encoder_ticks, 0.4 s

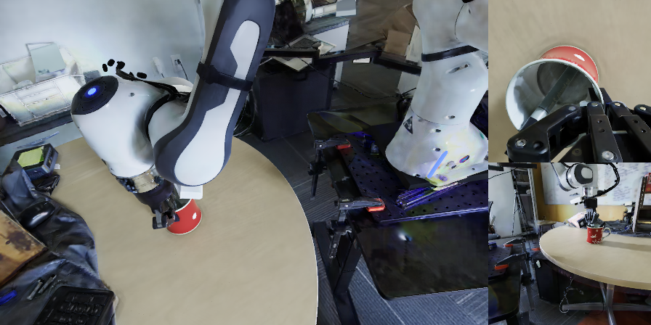R joints 11 34 -3 -114 -9 145 16, 597 73 72, -1 -12 -99, 1 99 -12, 6. Camera 420 447 579, 0 -71 -71, -99 10 -11
2173,2432,2020,755,1941,3700,2232,6

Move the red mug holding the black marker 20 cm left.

2185,2428,2011,752,1920,3698,2252,35
